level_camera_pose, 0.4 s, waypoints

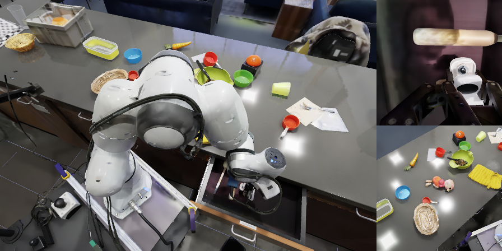R 268 865 226, -1 100 0, 37 0 93, 32. Camera 796, 0 83 55, 100 0 0
R567716306499600500537500593032

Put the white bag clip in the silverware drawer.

R568718306500600500536500593000
